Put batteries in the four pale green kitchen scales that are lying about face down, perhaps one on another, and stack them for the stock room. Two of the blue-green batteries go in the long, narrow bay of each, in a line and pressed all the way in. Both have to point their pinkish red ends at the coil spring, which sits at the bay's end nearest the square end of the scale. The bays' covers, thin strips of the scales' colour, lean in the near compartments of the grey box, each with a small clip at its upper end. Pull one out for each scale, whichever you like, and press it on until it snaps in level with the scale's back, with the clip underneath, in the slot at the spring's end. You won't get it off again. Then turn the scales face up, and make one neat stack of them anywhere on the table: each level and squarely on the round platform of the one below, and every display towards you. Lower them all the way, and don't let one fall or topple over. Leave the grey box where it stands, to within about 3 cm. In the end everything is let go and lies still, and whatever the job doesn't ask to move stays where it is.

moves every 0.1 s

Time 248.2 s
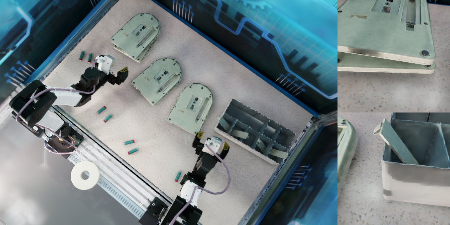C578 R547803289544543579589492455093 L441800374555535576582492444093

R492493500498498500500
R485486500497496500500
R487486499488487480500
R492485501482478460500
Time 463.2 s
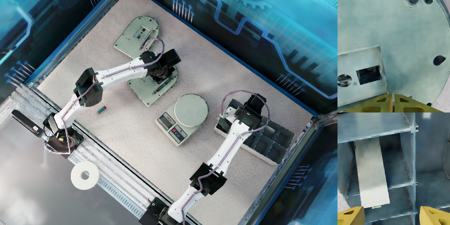C578 R579790296530595498559483579039 L496808363521595521578470555000

R501497489499492508500 L506478491502492495500
R498500489498492509500 L505479492502493495500
R497500490498493509500 L503479494502493495500
R497500490498493509500 L503480495502493495500
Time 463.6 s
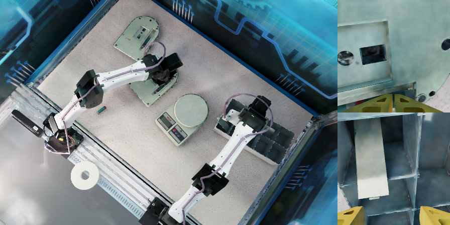C578 R582791294529596498555486583039 L498809360521596521574471560000

R497500490499494508500 L503480495503494496500
R495498491500495508500 L503479497503495496500
R494497493500496507500 L502478499504496496500
R492497494500497507500 L501478501504497496500
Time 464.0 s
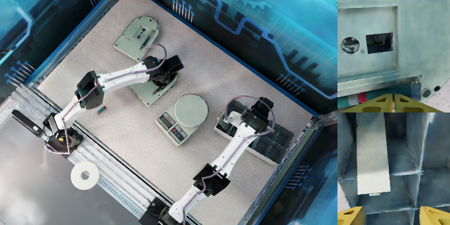C578 R583791293528596497552487584039 L498809358521596520572471563000

R492497495500498507500 L500478503504498496500
R492497495501498507500 L500478503504498496500
R492497495501498507500 L500478503504499497500
R493497495501499506500 L501479503504499497500
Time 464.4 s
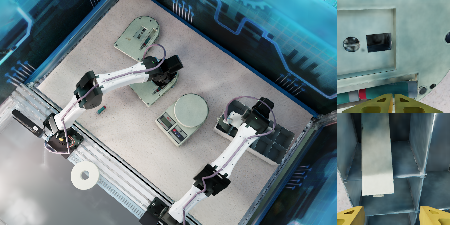C578 R582791293524597498551489585039 L498806358522595522571469563000

R494497497501499504500 L501484502503499497500
R496496499 L501492500
R498496500
R499496500 L500504499
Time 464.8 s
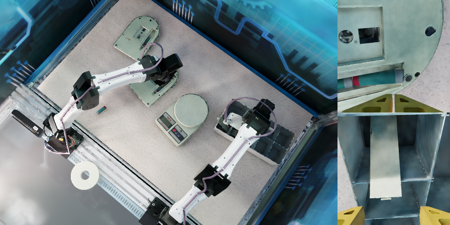C578 R581792292521598498551491586039 L499802359525594525570465563000

R500496500 L499505499
R501496500 L499505500
R501496500 L499505500
R501496500 L500503500
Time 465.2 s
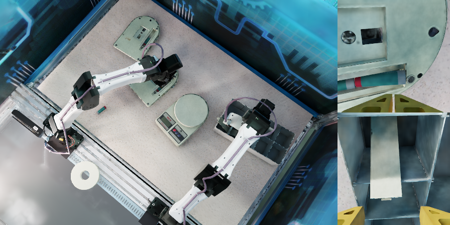C578 R581792292521598498551491586039 L498803358524594525570466563000

R501496500 L500502500
R501496500 L500502500
R501497500 L500502500
R501497500 L500502500
R501497500 L500502500
R501497500 L500502500
R501497500 L500502500
R501497500 L500502500
R501498500 L500502500
hold
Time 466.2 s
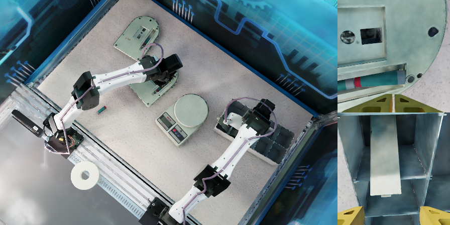C578 R581791292521598499551490586039 L498803358524594525570465563000

hold
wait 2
L503506502500500499500
L507510503501501498500
L509514503
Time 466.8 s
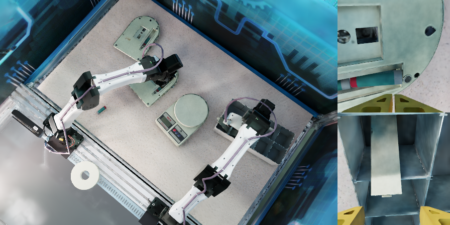C578 R581791292521598498551490586039 L499803359526593525569464562000

L509518503501501498500
L506522502500500500500
L502525501499500502500
L500525500498500504500
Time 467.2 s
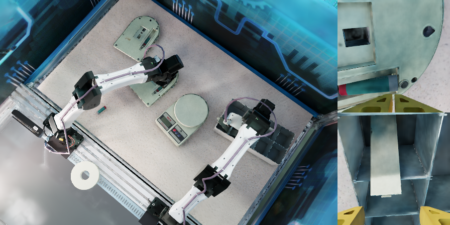C578 R581791292521598499551490586039 L501806360527593526569462562000

L499525499498500504500
L496524497498500505500
L493523496497501506500
L490526495496501507500
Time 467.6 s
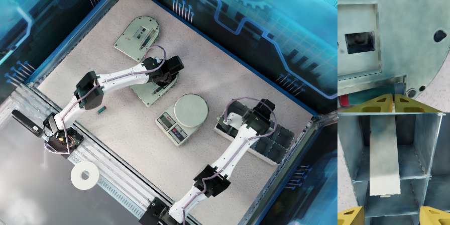C578 R581791292521598499551490586039 L501809360526593525569464562000

L488530493496501509500
L485534491495501510500
L482538490494501512500
L481538489493501512500
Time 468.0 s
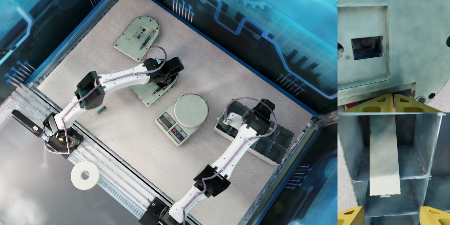C578 R581791292521598499551490586039 L500811359524594524570466563000

L480538489493501513500
L480538489493501512500
L480537489493501512500
L480537489493501512500
L481537489493501512500
L476536484494501512500
L470535479494501512500
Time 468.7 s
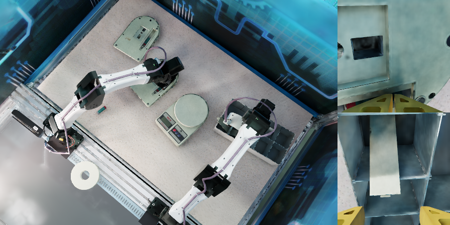C578 R581791292521598499551490586039 L500811359525594525570465563000

L465533476494501511500
L460532472493501513500
L456531468493501515500
L455529467492500515500
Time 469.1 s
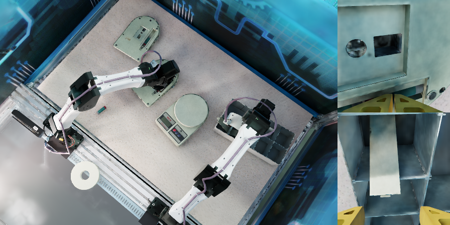C578 R581791292521598499551490586039 L497811356529592527569461561000

R499507499498500501507 L459529471492500515500
R498513497496501502507 L465529476492500515500
R498517497496501503500 L477518484494500512500
R498519498496500503500 L483510488495501509500
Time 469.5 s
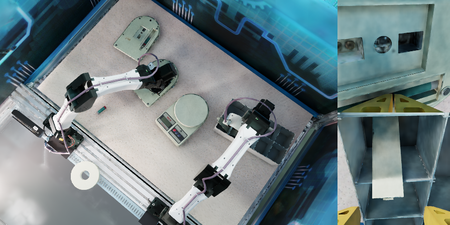C578 R580792291520598497551492586045 L495811354528592527568461562000

R499520499496500503500 L488503490496501507500
R500517500496500502500 L488503491496501507500
R500517501497500502500 L490497492497501506500
R500519501496500503500 L492492493497501506500
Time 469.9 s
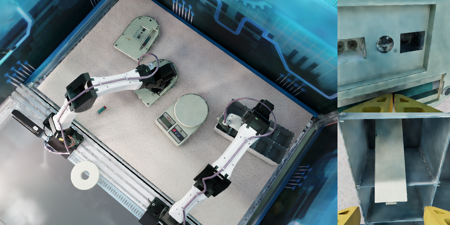C578 R580793291520598497551493586045 L494811354527593526569462562000

R500520501496500503500 L494489494497500505500
R500520500496500503500 L497486496498500504500
R500521500496500503500 L500486498
R500522500495500503500 L501487499499501501500
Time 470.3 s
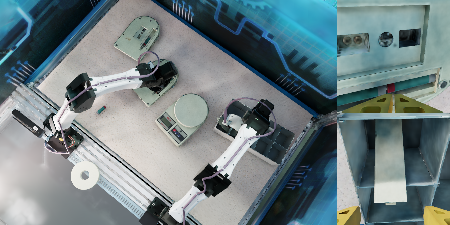C578 R580793291520598497551493586045 L494808354525593526569464562000

R500523500495500503500 L501488499
R500524500495500504500 L501489499
R500523500495500503500 L502488499
R500521500496500503500 L501491499
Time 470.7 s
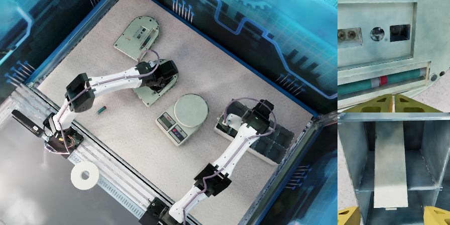C578 R580794291519598496551494586045 L495805354526593526569463562000

R500519500496500503500 L499496498
R500519500496500503500 L498498498
R500519500496500503500 L499498498
R500516500497500502500 L499497499
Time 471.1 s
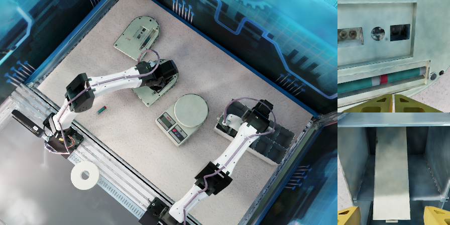C578 R580798291517598493551497586046 L495804354525593526570464562000

R500508500 L500498499
hold
L499503498
L499504498
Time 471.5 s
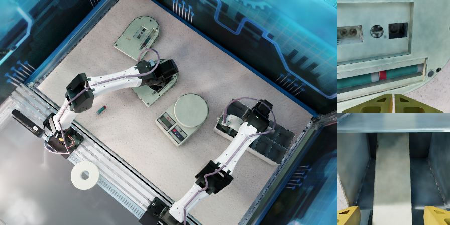C578 R580799291516598493551498586046 L494803354525594525570465562000

L500503499
L500502500
hold
hold
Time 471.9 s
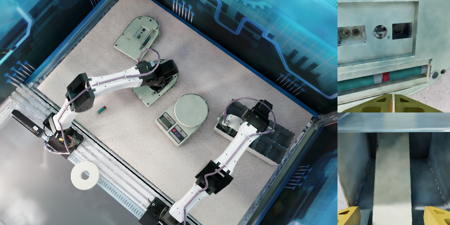C578 R580799291516598493551498586046 L494804353524594524570466562000

hold
L489492496501505502514
L477484491502511504506
L465485486503517507505
L457484482503522508500
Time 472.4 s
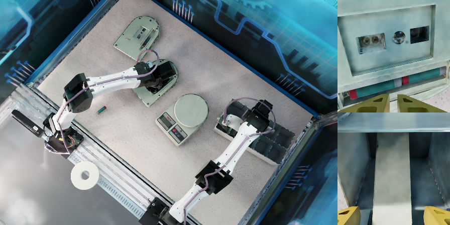C578 R580799291516598493551498586046 L489805351521595522579470554005

L457483483503524507505
L458486484503526507500
L457491484503527507500
L456494484503527507500
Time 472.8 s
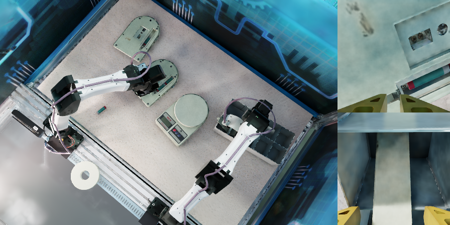C578 R580799291516598493551498586046 L476804345517597519592478532008

L457494486502527507506
L459493487502527505506
R500499500500500500478 L459494487502527505506
R500498500500500500478 L457495485502528506500
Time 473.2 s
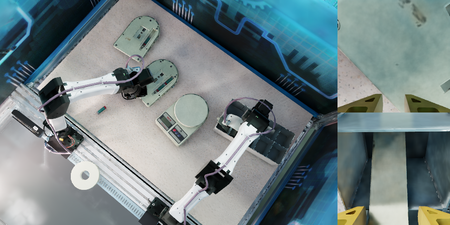C578 R580799292517598494551497586032 L464805340513598515599486506016

R499498499499500500488 L458495486501528505505
R498498498 L457496485501528505500
R498498498 L455498485500527505505
R498498498 L454499484499528506500
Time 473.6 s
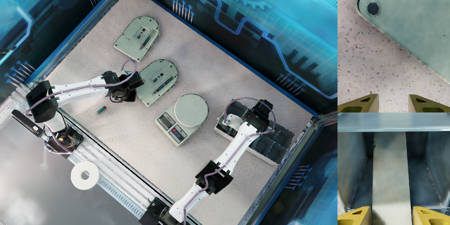C578 R580799292517598494551497586028 L452805335510599512598492479022

R499489497500500500506 L455499483499528506505
R499480495501500499500 L454500483498528506500
R501467492504500497500 L453501482498528505500
R502456489507500496500 L453501482497528505500
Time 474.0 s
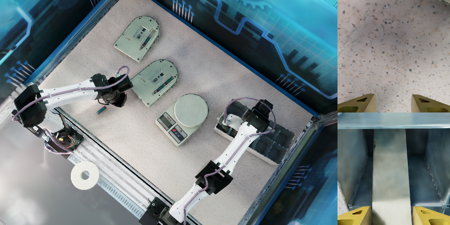C578 R581798291518598494551496586028 L440806331507599508589498454025

R503446486510500494500 L455502482497527505500
R503442484511500494500 L460502483497524504500
R502450485510499495500 L465502485497521504500
R501467492507498497500 L474501489497514503500
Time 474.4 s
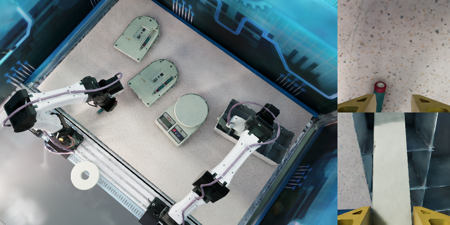C578 R583783287525597502553485584028 L430807327504600505576500435025

R499477494505498499500 L478501490498511502500
R498480496505497500500 L479502490498509502500
R498477496505497499500 L477502489498509502500
R498474496506498499500 L479501490498507501500
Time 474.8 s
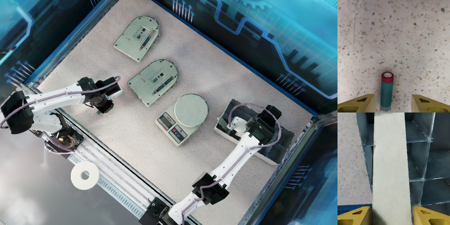C578 R584782286526597502552484584028 L427807326503600504569501427025

R497472496506498499500 L481501491498506501500
R496470497507498499500 L481502491497505501500
R496469497507497498500 L482502491497505501500
R496468497507497498500 L482502491498505502500
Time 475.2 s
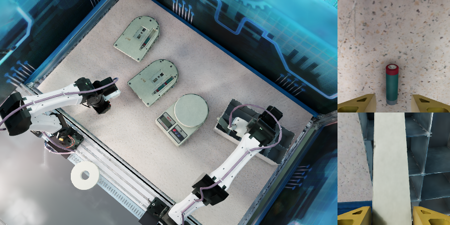C578 R584780285527596503552483583028 L424807325502600502564500423025

R496470498507497498500 L484501491498504501500
R496474498506498499500 L486501492498502501500
R496477499506498500500 L488501493
R496479499506498500500 L488502493
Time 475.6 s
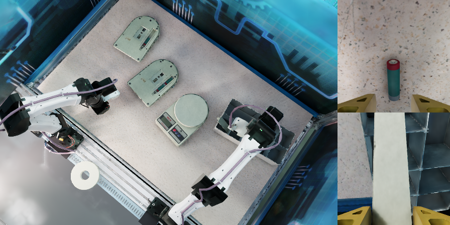C578 R584777285528596504552482583028 L423807324502600502562500421025

R497481500506498500500 L489502494
R496482500505498500500 L489502494
R496483500505498500500 L492501495
R497486500504498499500 L496500497
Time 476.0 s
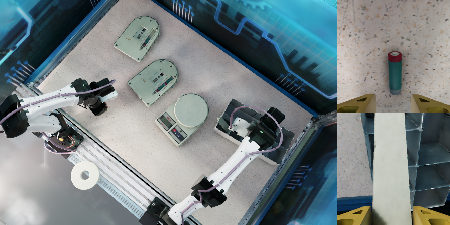C578 R583774285528596508551478583028 L421807323502600501562500422025

R498493500 L498500498
hold
R500505501
R501507501
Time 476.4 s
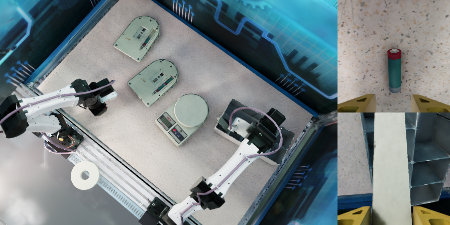C578 R583771285529595510550476583028 L420807323501600500562499422025

R501507501
R501507501
R501507501
R501506501
R501505501
R502504501
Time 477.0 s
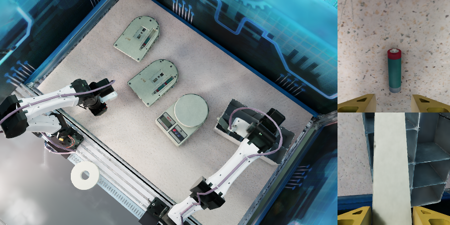C578 R582771285528596510550477583028 L420807323501600500562499422025

R502504501
R502503502
R502503501
R501503501
R501503501
R501502501
R501502501
R501502501
R498494505503503498500 L500515500
R495485509505506496500 L501530500
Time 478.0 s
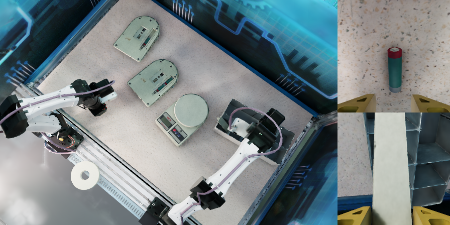C578 R582772284528596509551477583028 L419809322500600500562500422025

R492478512508508494500 L503542501501499499500
R484480521510511494500 L509531505502499498500
R475482531511513494500 L514517508503499496500
R469483536512515494500 L517505509504499494500
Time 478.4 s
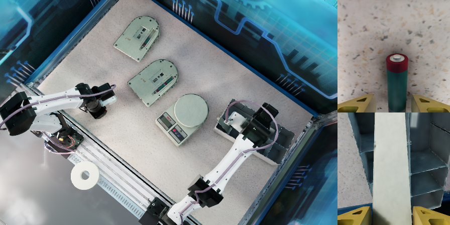C578 R577773291529595511557473577028 L418818321498600499563500422025

R477480526510513494500 L513503507503499496500
R480481524511515494500 L510503505502500497500
R480482524512517494500 L508503505
R477484530514518494500 L506502504
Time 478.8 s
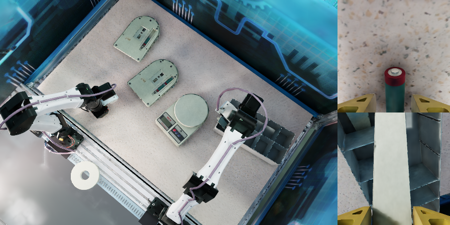C578 R570772300532594513565468568028 L420818322501600500563499422026

R481485524512514495500 L504501502
R478485526513514495500 L502500501
R479485527514516495500
R476486530515518495500
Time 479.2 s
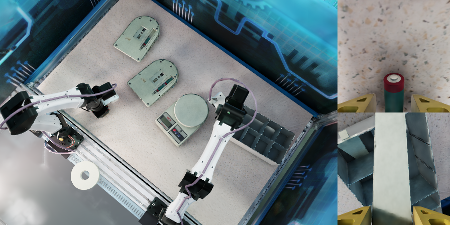C578 R562773308536592517572462558028 L420819323502600501563499422026

R471487533516518496500
R468489534517518497500
R471491532516519498500
R471493530516519499500
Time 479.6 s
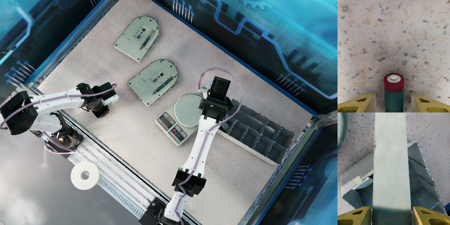C578 R550772317539589522579455543028 L420819323502600501563499422026

R470494530517520499500
R471494530517519499500
R469494529518518500500
R468497528517519501500
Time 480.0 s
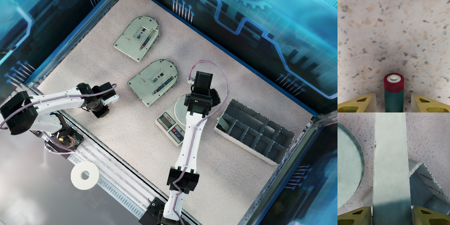C578 R539772324541587528584452525028 L420819323502600501563499422026

R471497525516518501500
R468496525517518502500
R466494525519518502500
R469493523518517502500
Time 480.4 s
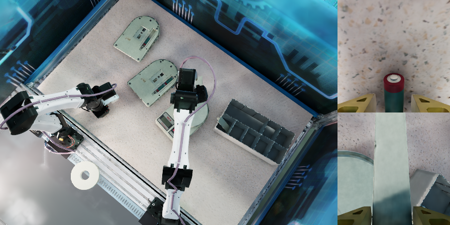C578 R527773330542585532588454508028 L420819323502600501563499422026

R466493522519517503500
R465492521519518504500
R469493519518516504500
R466494519519517504500
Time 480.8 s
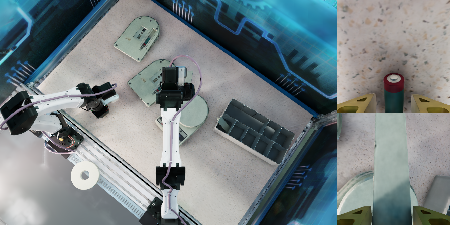C578 R515773334542583537591458492028 L420819323502600501563499422026

R465495520519517505500
R469495518518516505500
R467496519518516506500
R465498519519517507500
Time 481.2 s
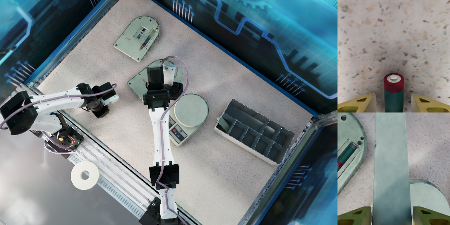C578 R504774337541581542591466476028 L420819323502600501563499422026

R470499518517516506500
R467503518517517507500
R467507518518518507500
R471505518517517507500
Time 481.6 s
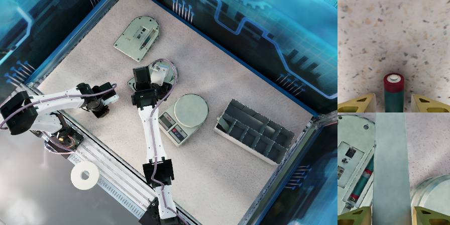C578 R493779341541579545589476462028 L420819323502600501563499422026

R475513516516519507500
R480521514515521507500
R486521513513520506500
R492526509512521505500
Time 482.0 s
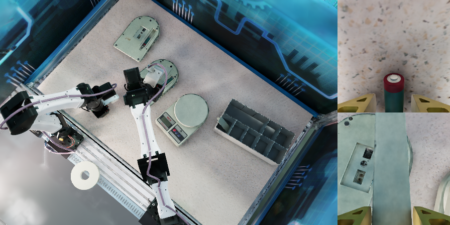C578 R486787343542579544583486446028 L420819323502600501563499422026

R497526507511521504500
R500524506511520503500
R500521506510518502500
R500516506509515501500
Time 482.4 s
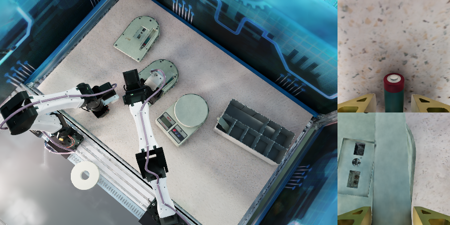C578 R486797343545580540573492433028 L420819323502600501563499422026

R499512505509512500500
R499508505508510499500
R499506504507508499500
R498504505507507498500
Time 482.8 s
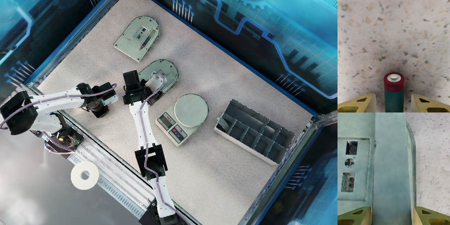C578 R486802343547580539568496427028 L420819323502600500563499422026

R498504504506506498500
R499506504505506497500
R499507503505506497500
R499504503504505497500
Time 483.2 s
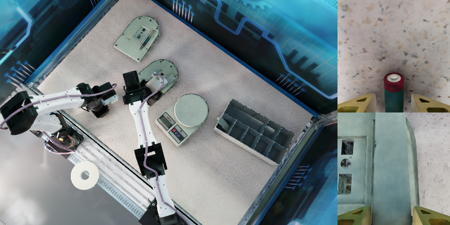C578 R486804343548579538565497424028 L420818323502600501563499422026

R499499503505503497500
R498496503505502497500
R498495503505502497500
R499492504505502497500
